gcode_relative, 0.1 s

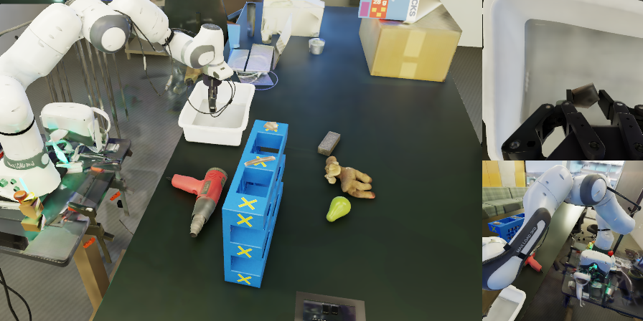R 466 544 109, -2 2 -100, -13 99 2, 41. Camera 804 -922 1062, -12 76 -64, 99 15 0

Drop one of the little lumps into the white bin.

G91 G1 X-0.4 Y0.4 Z-3.7 A0.0 B0.0 C0.0 S0.9
